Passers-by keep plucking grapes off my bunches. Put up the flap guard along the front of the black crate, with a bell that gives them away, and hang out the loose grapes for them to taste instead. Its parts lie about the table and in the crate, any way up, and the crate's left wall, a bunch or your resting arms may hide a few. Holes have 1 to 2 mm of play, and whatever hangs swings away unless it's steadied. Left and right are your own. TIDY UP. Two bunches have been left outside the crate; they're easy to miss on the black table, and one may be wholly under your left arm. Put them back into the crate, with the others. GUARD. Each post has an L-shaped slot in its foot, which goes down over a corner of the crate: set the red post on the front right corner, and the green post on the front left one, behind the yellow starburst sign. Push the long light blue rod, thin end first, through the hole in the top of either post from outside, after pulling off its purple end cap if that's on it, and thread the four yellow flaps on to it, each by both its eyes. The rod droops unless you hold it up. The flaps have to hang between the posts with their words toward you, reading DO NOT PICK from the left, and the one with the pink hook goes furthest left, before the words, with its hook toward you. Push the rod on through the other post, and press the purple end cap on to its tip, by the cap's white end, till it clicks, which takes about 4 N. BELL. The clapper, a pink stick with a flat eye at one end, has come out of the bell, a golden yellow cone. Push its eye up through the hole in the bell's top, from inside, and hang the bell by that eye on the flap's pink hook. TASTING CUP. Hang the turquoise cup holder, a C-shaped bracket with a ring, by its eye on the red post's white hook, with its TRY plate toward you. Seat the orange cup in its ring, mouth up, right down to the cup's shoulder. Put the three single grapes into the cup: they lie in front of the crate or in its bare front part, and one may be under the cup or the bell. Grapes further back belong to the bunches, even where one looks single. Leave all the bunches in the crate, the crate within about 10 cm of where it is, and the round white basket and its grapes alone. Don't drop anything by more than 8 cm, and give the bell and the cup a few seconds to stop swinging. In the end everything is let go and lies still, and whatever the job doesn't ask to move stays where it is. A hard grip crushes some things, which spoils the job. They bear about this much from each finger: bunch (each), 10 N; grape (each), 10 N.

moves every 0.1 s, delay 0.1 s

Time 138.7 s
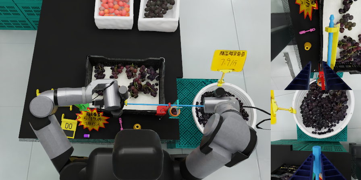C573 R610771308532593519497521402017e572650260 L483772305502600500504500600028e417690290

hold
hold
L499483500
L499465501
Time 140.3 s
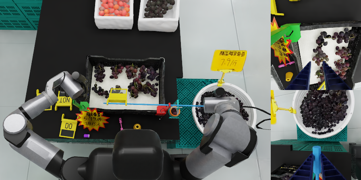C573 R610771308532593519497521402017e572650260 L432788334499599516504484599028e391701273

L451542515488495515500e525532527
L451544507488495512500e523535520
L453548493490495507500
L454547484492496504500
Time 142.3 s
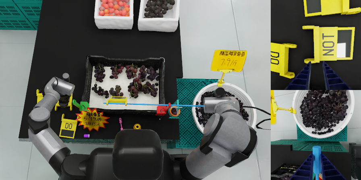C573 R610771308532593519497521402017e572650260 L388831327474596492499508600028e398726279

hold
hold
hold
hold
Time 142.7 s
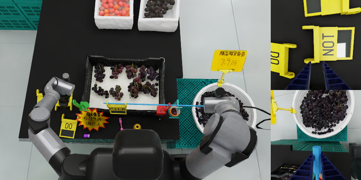C573 R610771308532593519497521402017e572650260 L388831327474596492499508600028e398726280

hold
L498511499
L496519498
L494519495
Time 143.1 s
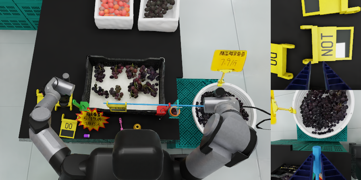C573 R610771308532593519497521402017e572650260 L388833328474596493500508600028e399727280

L493515496
L495514497
L496513496
L497508497
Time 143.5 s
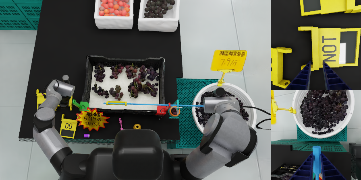C573 R610771308532593519497521402017e572650260 L387839327474596492499508600028e402732280

L497507497
L498507498
L498507497
L497507497
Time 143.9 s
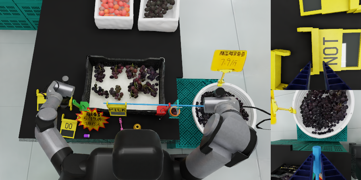C573 R610771308532593519497521402017e572650260 L386842327474596492499508600028e403734280

L497507497
L498505497
L499504498
L499503498500500500478
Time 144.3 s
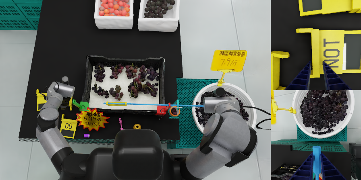C573 R610771308532593519497521402017e572650260 L385844327474596492499508600028e404736280

L499502498499500500478
L499501498499500500489
L499501498500499500492
L499501498500499500492
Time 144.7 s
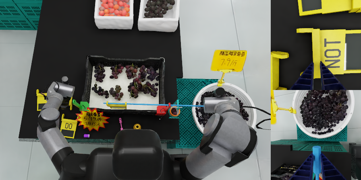C573 R610771308532593519497521402017e572650260 L385844327474596492499508600015e405736281

L499501497499500500492
L499501497
hold
hold
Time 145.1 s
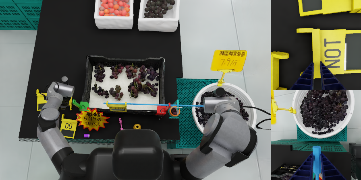C573 R610771308532593519497521402017e572650260 L385844327474596492499508600015e405736281

hold
hold
hold
hold
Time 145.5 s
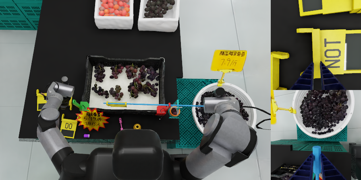C573 R610771308532593519497521402017e572650260 L385844327474596492499508600015e405736281

hold
hold
hold
hold
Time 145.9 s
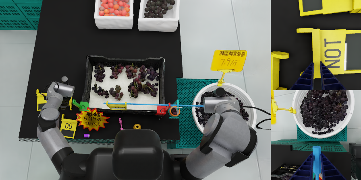C573 R610771308532593519497521402017e572650260 L385844327474596492499508600015e405736281

hold
hold
hold
L500485499
L500471499
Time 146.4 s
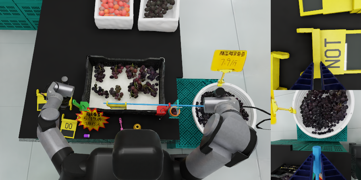C573 R610771308532593519497521402017e572650260 L385844326474596491498509600015e404735280

L502451510503506498490
L509442515505511496490
L516438521508520493490
L522440524510527490490
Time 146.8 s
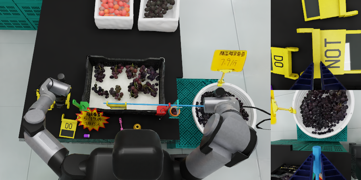C573 R610771308532593519497521402017e572650260 L386825327477597496510506599015e394721276

L524440524511528490490
L523440523511528492490e483474476
L523440521512529493490e486478477
L521442517511529494490
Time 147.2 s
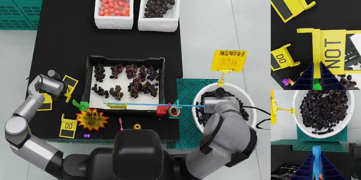C573 R610771308532593519497521402017e572650260 L396802335493599515549490587015e385708267

L521447515511529497490
L523450515511529498490
L525456513509530499490
L525461512508530500490
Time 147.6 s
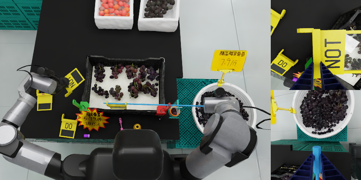C573 R610771308532593519497521402017e572650260 L405783339508596527580478556015e382701261

L528464508507530500490
L529465504506530500490
L531460497505530500490
L533456492505530499490
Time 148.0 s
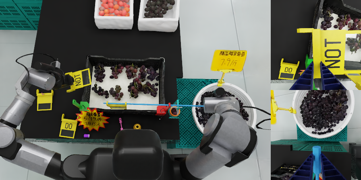C573 R610771308532593519497521402017e572650260 L417770340521594527596475514016e383698261

L531451486506531499490
L528449480507530500490e499492495
L525451476508530500490e498492493
L523455472507530500490
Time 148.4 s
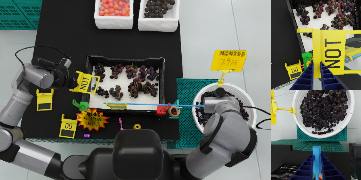C573 R610771308532593519497521402017e572650260 L429751332533592521591474468016e383695260

L518466471507529502490
L517473473509530503490
L512490474508530504490
L509502476508530504490
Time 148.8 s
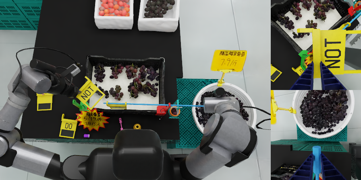C573 R610771308532593519497521402017e572650260 L437740318539591513564483425016e382692257

L505520478506529505490
L503531481506529506490
L500544484506528507490
L499551487505527506490
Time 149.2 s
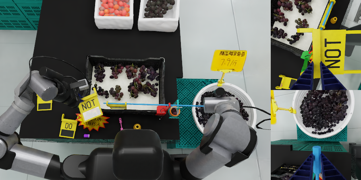C573 R610771308532593519497521402017e572650260 L439750310536593505532493406016e381692255

L498545490503522505490
L499536493502516504490
L500530496502513503490e499516505
L500528496502513502490e499517505
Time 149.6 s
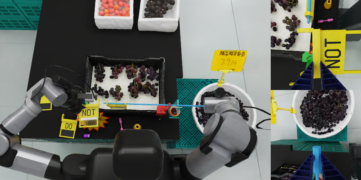C573 R610771308532593519497521402017e572650260 L438768306530595499504498400016e380697255

L500515499502507501490
L501503501
L501498503
L500498503
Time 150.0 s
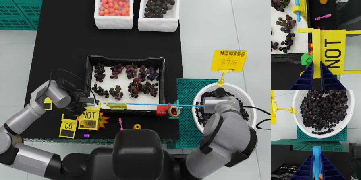C573 R610771308532593519497521402017e572650260 L438774305528596497495499400016e380700256

L500497503
L500497503
L500498503
L500499502
hold
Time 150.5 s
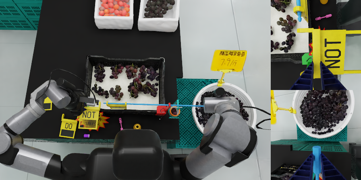C573 R610771308532593519497521402017e572650260 L438773306528596498495499400016e380700256

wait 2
L505500501
L510501502
L514501500
L515500498
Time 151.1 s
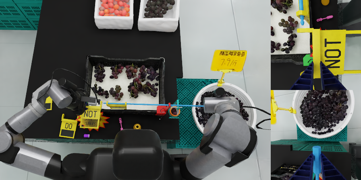C573 R610771308532593519497521402017e572650260 L440773307528596499496500400016e381701258

L521500498
L527500498
L533500498
L536500498
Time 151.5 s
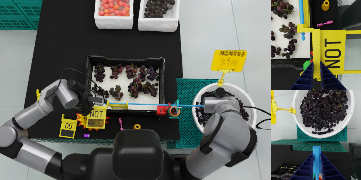C573 R610771308532593519497521402017e572650260 L449773306528596499496500400016e384705264

L523500498
L522500498
L526500498
L522500498e512512515
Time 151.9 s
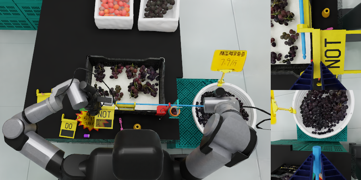C573 R610771308532593519497521402017e572650260 L460773306528596499496500400016e389708272

L513500499e508510510
L513501498
L514500499
L513500499
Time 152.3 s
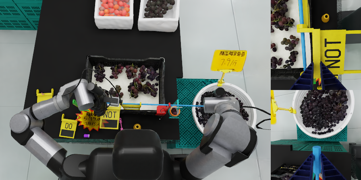C573 R610771308532593519497521402017e572650260 L467773306528596499495500400016e393711277

L509500499
L508501499
L508501499
L507500499
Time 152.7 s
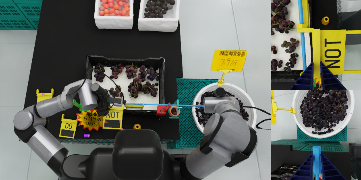C573 R610771308532593519497521402017e572650260 L471772305528596499495500400016e396712279

L506500499
L507500500
L507501500
L506501500
